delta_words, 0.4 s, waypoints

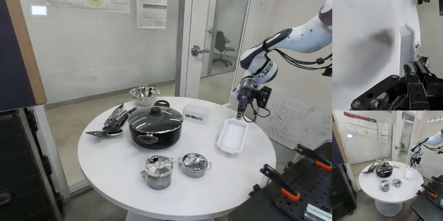R 344 407 758, -43 46 -78, -22 -89 -40, 2. Camera 518, 1 45 89, 100 -3 0

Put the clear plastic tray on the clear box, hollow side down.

R left 6 up 24 away 7 tipnear 15 cw 17 tipright 11 close 2
